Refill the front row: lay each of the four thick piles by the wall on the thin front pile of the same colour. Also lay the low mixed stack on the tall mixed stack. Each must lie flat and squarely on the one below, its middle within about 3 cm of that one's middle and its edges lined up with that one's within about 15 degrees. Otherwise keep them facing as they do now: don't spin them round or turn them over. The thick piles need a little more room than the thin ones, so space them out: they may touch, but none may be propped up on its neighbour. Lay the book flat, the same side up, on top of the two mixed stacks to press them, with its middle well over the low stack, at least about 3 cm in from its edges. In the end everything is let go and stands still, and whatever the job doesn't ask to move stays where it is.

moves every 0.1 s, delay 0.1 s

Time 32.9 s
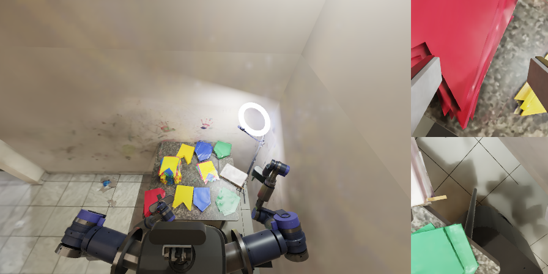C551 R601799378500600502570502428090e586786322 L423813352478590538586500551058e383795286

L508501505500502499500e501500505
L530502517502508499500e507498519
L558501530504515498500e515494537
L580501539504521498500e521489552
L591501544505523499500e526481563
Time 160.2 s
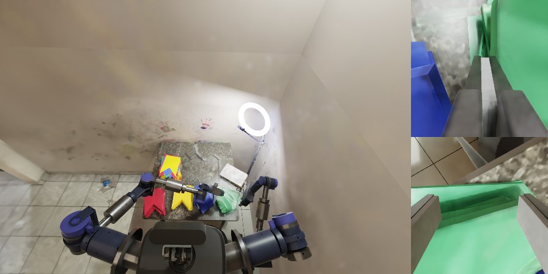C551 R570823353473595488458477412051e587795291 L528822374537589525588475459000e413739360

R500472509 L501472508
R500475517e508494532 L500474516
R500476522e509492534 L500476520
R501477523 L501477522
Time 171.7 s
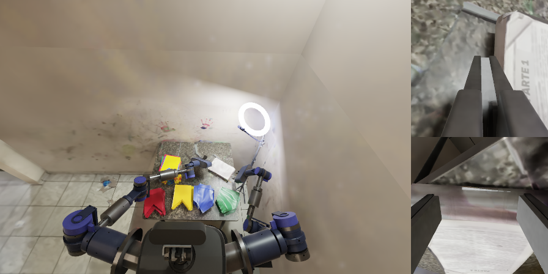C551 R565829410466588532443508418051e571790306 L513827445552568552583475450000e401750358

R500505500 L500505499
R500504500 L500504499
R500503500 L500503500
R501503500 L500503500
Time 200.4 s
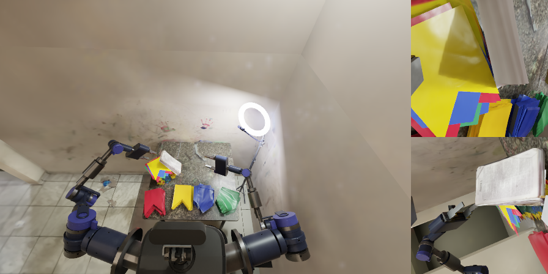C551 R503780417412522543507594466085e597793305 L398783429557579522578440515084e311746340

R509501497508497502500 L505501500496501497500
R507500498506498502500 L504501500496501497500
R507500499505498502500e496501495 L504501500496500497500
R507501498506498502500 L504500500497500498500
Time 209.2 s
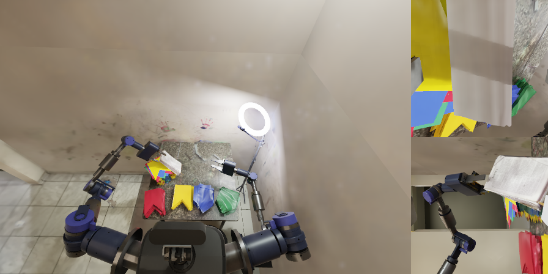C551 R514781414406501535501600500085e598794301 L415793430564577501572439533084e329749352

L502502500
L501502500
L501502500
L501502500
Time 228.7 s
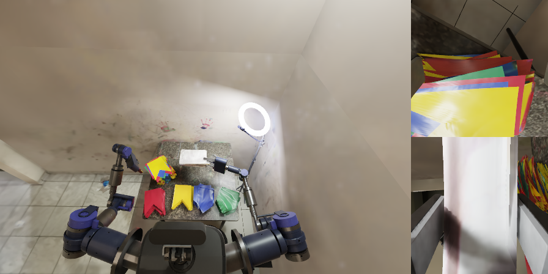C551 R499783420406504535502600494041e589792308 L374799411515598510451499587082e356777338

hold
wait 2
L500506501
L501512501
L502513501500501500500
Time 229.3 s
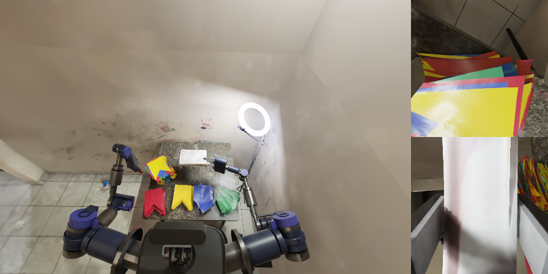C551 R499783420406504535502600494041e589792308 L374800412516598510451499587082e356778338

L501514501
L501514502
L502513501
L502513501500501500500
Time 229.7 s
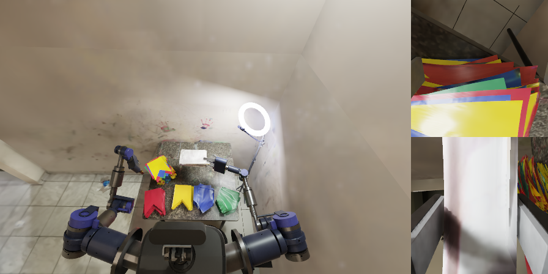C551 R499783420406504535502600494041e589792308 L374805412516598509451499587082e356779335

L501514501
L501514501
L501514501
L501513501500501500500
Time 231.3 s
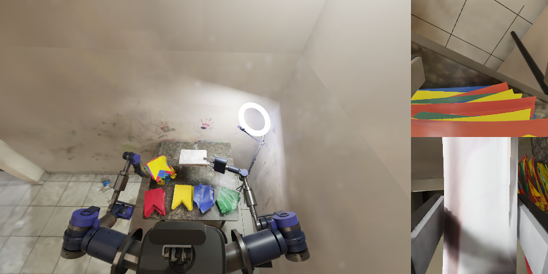C551 R499783420406504535502600494041e589792308 L378828415515599508453500589082e357783329

L511501506
L511500508501502499500
L510500509501505499500
L509500510500507500500
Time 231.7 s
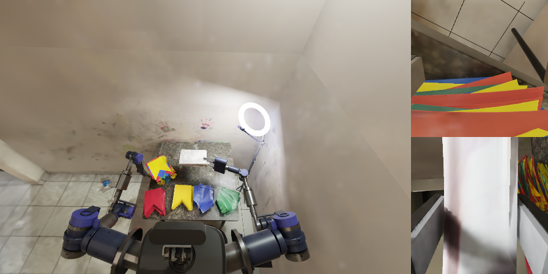C551 R499783420406504535502600494041e589792308 L382829418516598508456500590082e359782331

L509499511500508500500
L509499511500508500500
L509499510500507500500
L505499506500504500500
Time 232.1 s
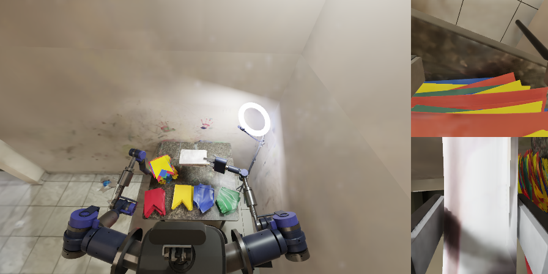C551 R499783420406504535502600494041e589792308 L386829422516598506466500594082e361780336

L505500505500504500500
L507500506500506500500
L506499506500505500500
L506499506500505500500
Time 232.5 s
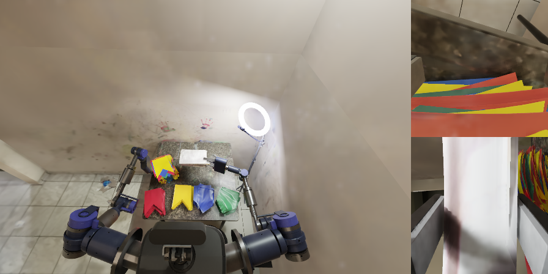C551 R499783420406504535502600494041e589792308 L389829424517599504474500597082e362777339

L506500506500505500500
L505500505501504500500
L504500504501504500500
L504500503500503500500
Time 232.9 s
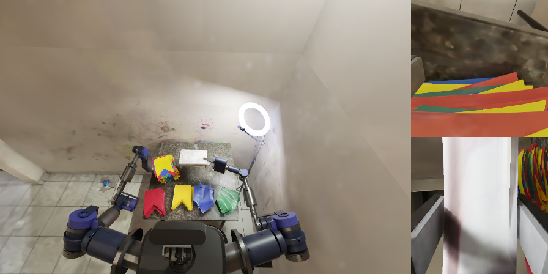C551 R499783420406504535502600494041e589792308 L391829426517599504481499598082e362776341

L505499503500503500500
L504499503500503500500
L504500503500503500500
L503500503
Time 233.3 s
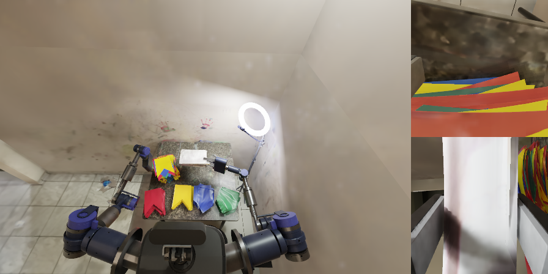C551 R499783420406504535502600494041e589792308 L393829428517599503485500599082e363774343

L503500502500502500500
L503500502
L502500502500502500500
L502500501
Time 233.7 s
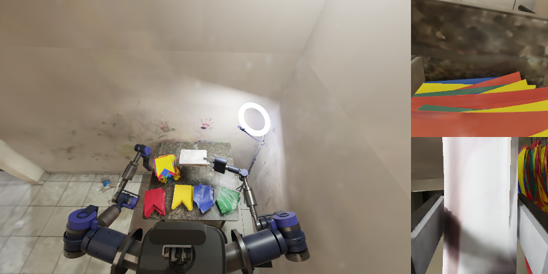C551 R499783420406504535502600494041e589792308 L394829428517599502487500599082e364774344

L503500501500502500500
L502499502
L502499502
L503500502500502500500
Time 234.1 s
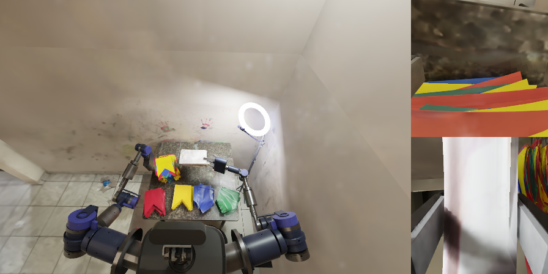C551 R499783420406504535502600494041e589792308 L394829429517599502489500599082e364773345

L502500501
L502500501
L502500501500502500500
L502500502
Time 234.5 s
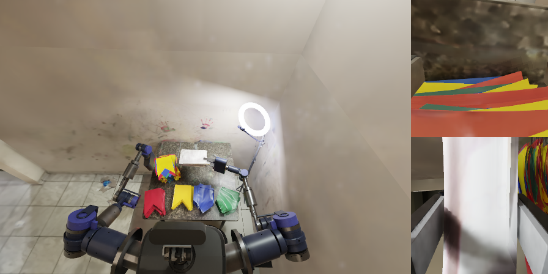C551 R499783420406504535502600494041e589792308 L395829429517599501492500600082e365772346

L503500502500502500500
L502500501
hold
hold
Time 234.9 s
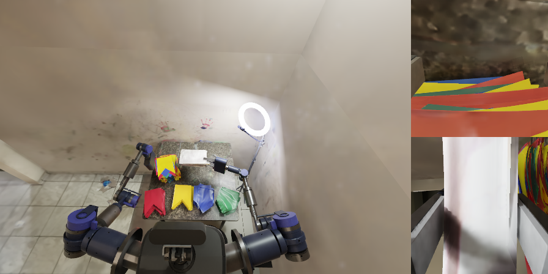C551 R499783420406504535502600494041e589792308 L396829430517599501493500600082e365772346

hold
hold
L503500501500503499500
L506500501500506499500
L507499502500506500500
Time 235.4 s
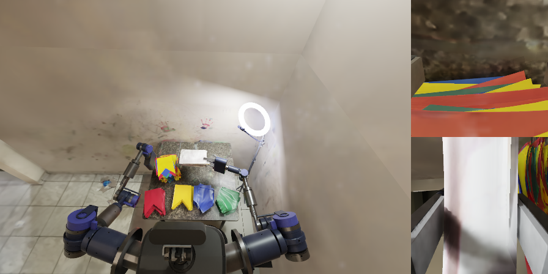C551 R499783420406504535502600494041e589792308 L397829430517598501497500600082e365771347

L507500502500507500500
L507500501500507500500
L507500502500506500500
L499489501500504500500
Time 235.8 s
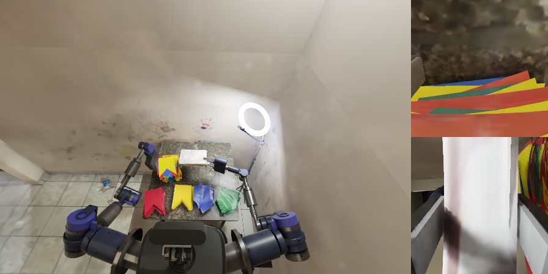C551 R499783420406504535502600494041e589792308 L400829431517599499508500600082e366769349

L490478499
L490474498
L491472498
L493470498
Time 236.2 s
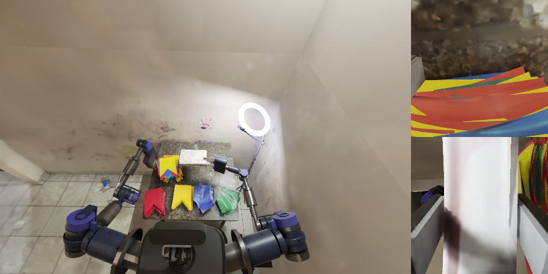C551 R499783420406504535502600494041e589792308 L397819430517598498510500599082e365767351

L494470498
L495470498
L496470498
L496470498
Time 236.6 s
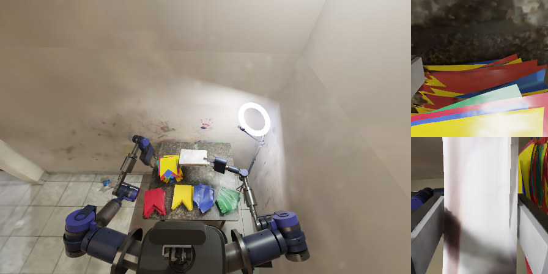C551 R499783420406504535502600494041e589792308 L395808429517598498510500599082e364765353

L496470498
L497483499
L499496500
hold
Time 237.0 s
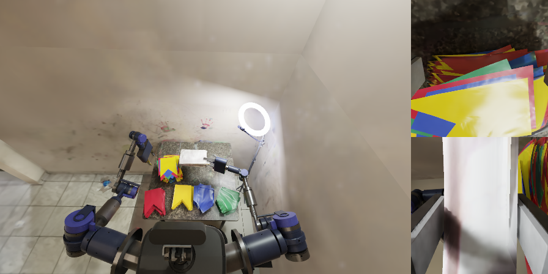C551 R499783420406504535502600494041e589792308 L394798429517598499510500599082e364762356

hold
L500499500501502501500e499501499
L500498499504507502500e497503497
L500498498507513504500e494506493
L501497496510520507500e492508491
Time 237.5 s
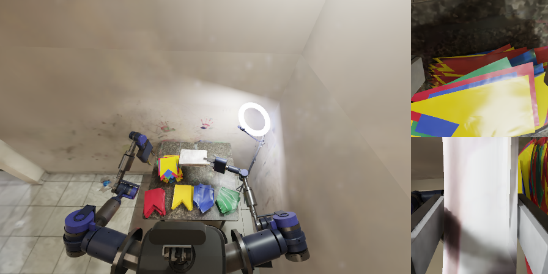C551 R499783420406504535502600494041e589792308 L394797428516599501518496598082e363763355

L503496493512526509500e490510488
L507496488512530510500e488511486
L513496483513534511500e487511485
L518498479512537512500e487512484
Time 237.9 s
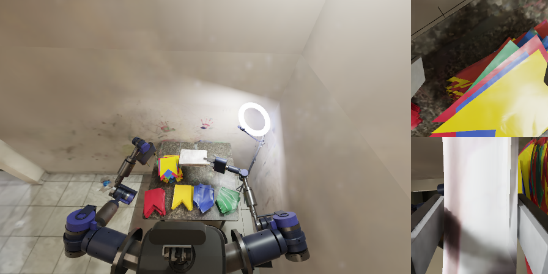C551 R499783420406504535502600494041e589792308 L398794424505598518563483575082e358767349

L521500473511538512500e487511483
L524500468510539511500e487511483
L526501465509538511500e488510484
L525502463507535510500e489508485
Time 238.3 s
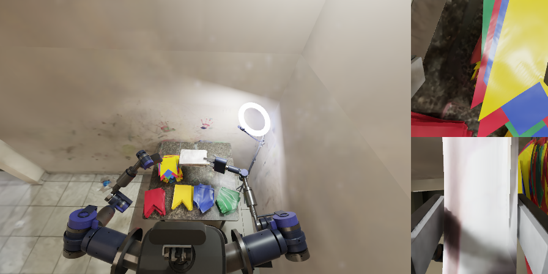C551 R499783420406504535502600494041e589792308 L408794411503595532597489524082e352772342

L523503463506531508500e490507486
L519503467505526506500e492506488
L514503475503520505500e494504491
L508502485501511503500e497502496
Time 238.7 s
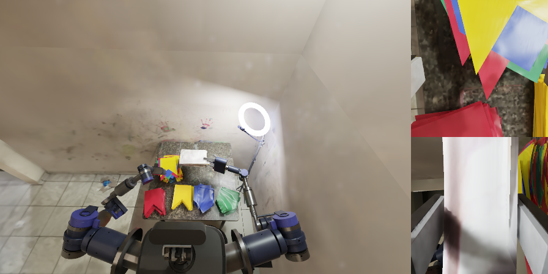C551 R499783420406504535502600494041e589792308 L415795398507593537599498487082e349774338

L503500494500504501500e499501498
hold
hold
hold
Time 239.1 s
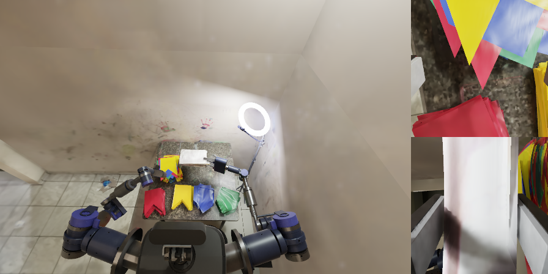C551 R499783420406504535502600494041e589792308 L417795396508593537598499481082e349775337

hold
L500506499498500500466
L500511499495500501466
L499513499494500502485
L499513499494500501500
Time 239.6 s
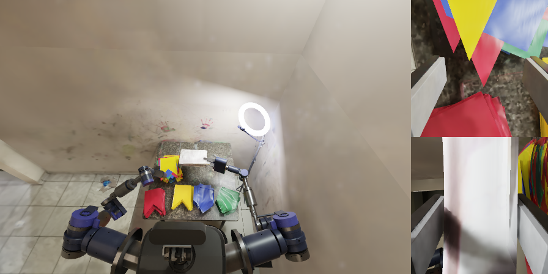C551 R499783420406504535502600494041e589792308 L416799395507595532598500480051e349775337

L500507500497500500500
L500506499498500500500e507505496
L500508499497500501500e508505496
L500508499497500501500
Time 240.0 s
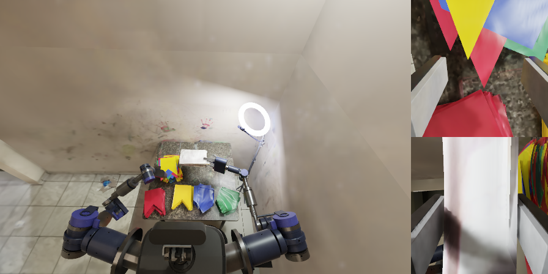C551 R499783420406504535502600494041e589792308 L416801395506596528598499480050e351776337

L500507500
L500507500498500500500
L500507499
L500505499498500500500
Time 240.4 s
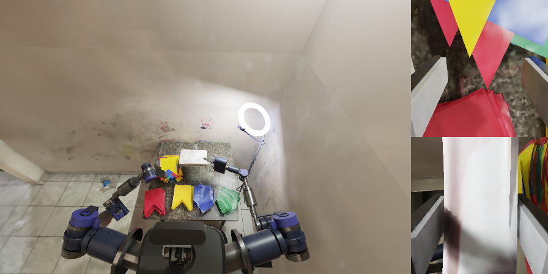C551 R499783420406504535502600494041e589792308 L416804395505597525598500480050e352776336

L500505500
L500505500e505504496
L500504500e506505496
L501504499
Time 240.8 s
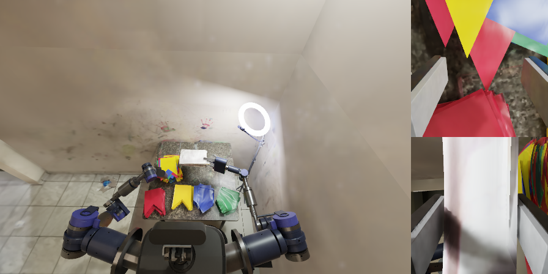C551 R499783420406504535502600494041e589792308 L416807395506597523598499480050e352777335

L500504499499500501500
L500504500
L500502500
L500502500
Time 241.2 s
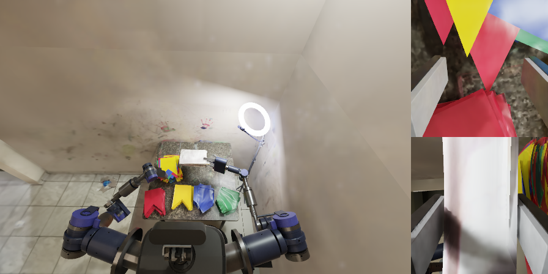C551 R499783420406504535502600494041e589792308 L416808395505597522598500481050e353778335

L500502500
L500502500
L500503500
L500503500
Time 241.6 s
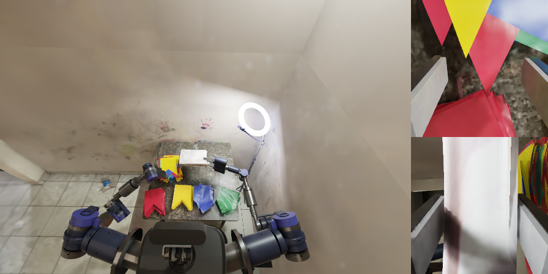C551 R499783420406504535502600494041e589792308 L416809395505597522598500481050e353778334

L500502500e505504497
L500502500e505504496
L501503499
L500503500499500500500
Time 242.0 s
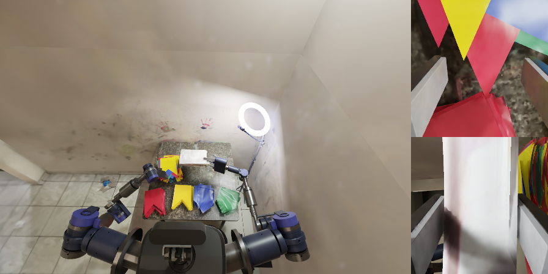C551 R499783420406504535502600494041e589792308 L416810395505597522598500480050e354779333

L500502500
L500502500
hold
hold
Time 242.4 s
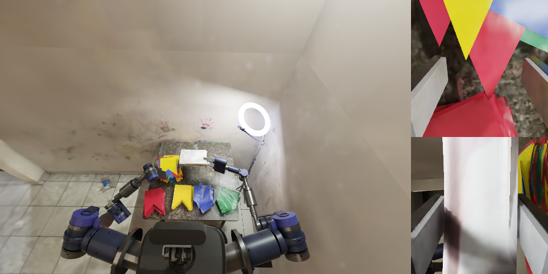C551 R499783420406504535502600494041e589792308 L416811395504598521598500481050e354779333

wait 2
L500500500500501500460
L500500500500500500460
L500500500500500500469
L500500500500501500476
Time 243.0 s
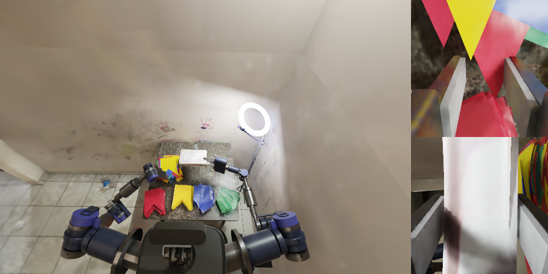C551 R499783420406504535502600494041e589792308 L416811395505598521598500480025e354779333

L500500500500500500476
L500500500500500500476
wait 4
L500495501
L500490502500501500490
L499490504500504500490
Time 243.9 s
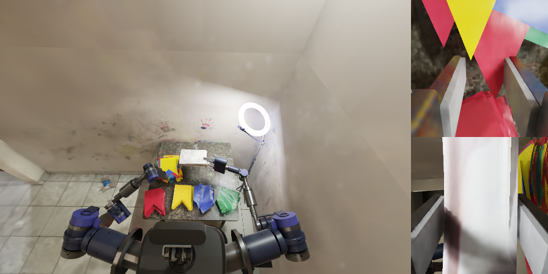C551 R499783420406504535502600494041e589792308 L416810395505598521598500480025e354779333

L498492507500506500490
L497494509500507500490
L497496510500507500490
L498498507500504500490
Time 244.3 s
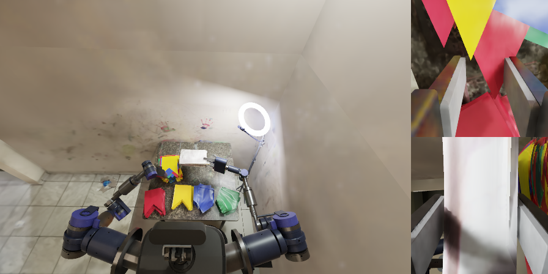C551 R499783420406504535502600494041e589792308 L415807398507598520595500469025e353776337

L498499506500504500490
L498499507500506500490
L498499507500505500490
L498500507500504500490
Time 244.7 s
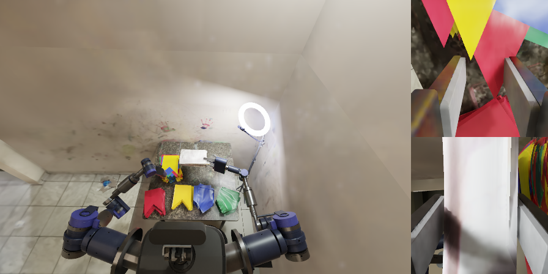C551 R499783420406504535502600494041e589792308 L415807400508598520593500463025e351775338

L498501506500504500490
L498501506500504500490e500500500
L499500505500504500490e501501500
L499501504500503500490
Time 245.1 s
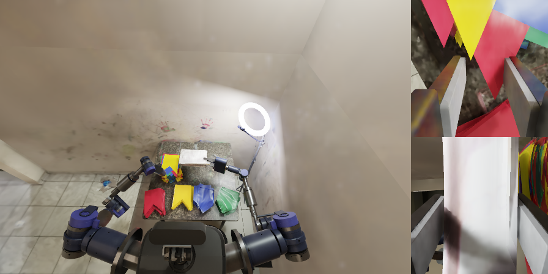C551 R499783420406504535502600494041e589792308 L414807403509598519590500457025e350774339

L499502504500503500490
L499502503
L499502503500502500490
L499502503
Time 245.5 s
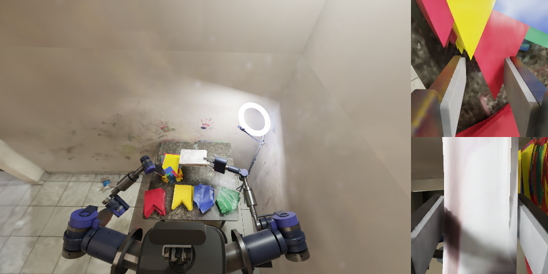C551 R499783420406504535502600494041e589792308 L414808405510598519588500453025e350774339

L499501502500502500490
L500501501
L500501501
L499502501
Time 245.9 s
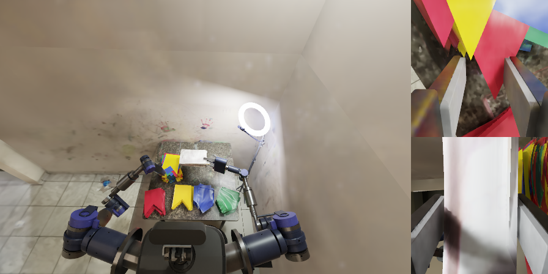C551 R499783420406504535502600494041e589792308 L414808405510598518587500451025e349773340

L500502501
L500502501
L500502501500501500490
L499502501
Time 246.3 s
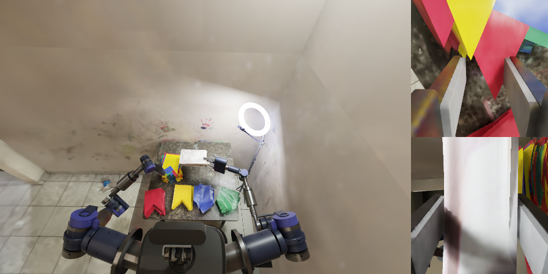C551 R499783420406504535502600494041e589792308 L414809406511598519587500451025e349773340

L499502501
L500503501
L500502501500501500490
L500502500
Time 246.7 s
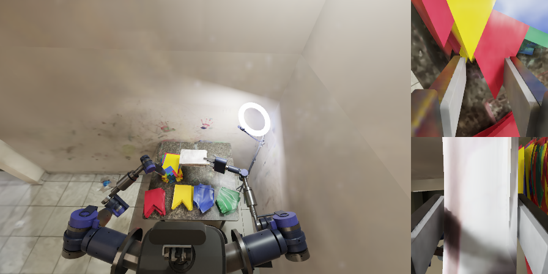C551 R499783420406504535502600494041e589792308 L414810407511598519587500450025e349773340

hold
hold
hold
hold
L500500500500500500522
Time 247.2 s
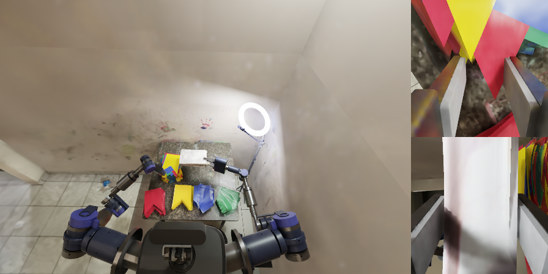C551 R499783420406504535502600494041e589792308 L414810407511598519586500450025e349773339

L500500500500500500522
L500500500500500500513
hold
hold
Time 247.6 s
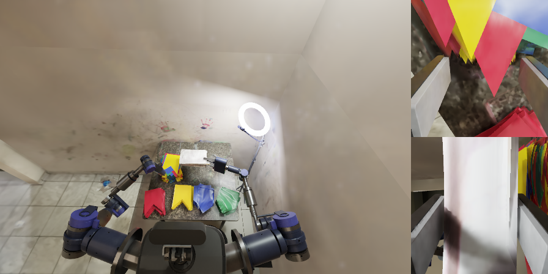C551 R499783420406504535501600494041e589792308 L414810407511598519586500450046e348772340

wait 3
L494479500
L489458500
L477457501
L466463499
L461466498
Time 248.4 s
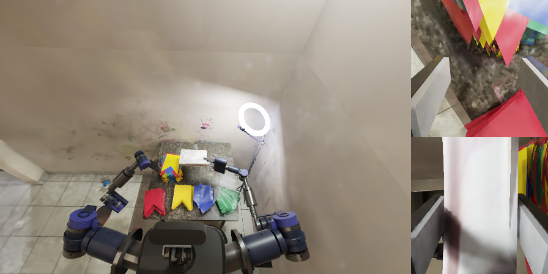C551 R499783420406504535501600494041e589792308 L404794406511598518586500450046e345768344

L462467496
L462466496
L462466496
L478481498
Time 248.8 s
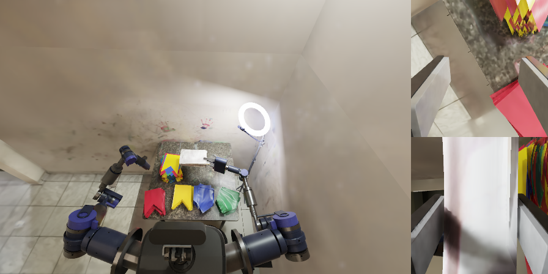C551 R499783420406504535501600494041e589792308 L387780404511598518586500450046e337764345

L495495500
hold
hold
R494501501
R488502502
